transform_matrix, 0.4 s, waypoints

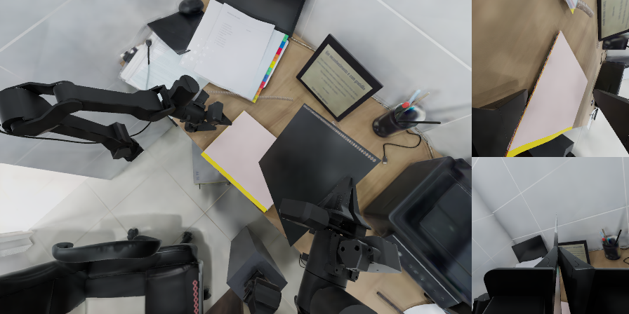R 282 -188 410, 91 40 -6, 34 -84 -43, 1. L 277 132 63, 46 -62 -63, 39 -50 77, 86. Camera 137 -79 762, 14 14 -98, 70 -71 0
right matrix: 0.219 0.339 0.915 0.282 -0.371 -0.838 0.400 -0.188 0.902 -0.427 -0.058 0.410; gripper: 0.001
left matrix: 0.798 0.387 0.462 0.277 0.603 -0.503 -0.620 0.132 -0.007 0.773 -0.635 0.063; gripper: 0.086

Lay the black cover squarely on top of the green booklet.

right matrix: 0.226 0.322 0.919 0.283 -0.401 -0.829 0.389 -0.190 0.888 -0.457 -0.058 0.410; gripper: 0.000
left matrix: 0.797 0.391 0.460 0.276 0.604 -0.505 -0.617 0.136 -0.009 0.769 -0.639 0.069
